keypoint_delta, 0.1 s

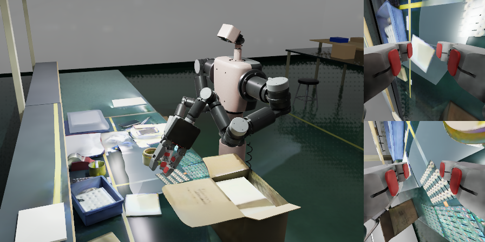R -109 808 1567, -29 58 -76, 21 81 54, 84. L -106 748 1379, -53 81 -27, 73 59 35, 66. Camera 865, 0 34 94, 100 0 0

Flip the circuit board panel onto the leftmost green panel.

R500503500501506502500498498 L525514530536512509517516484
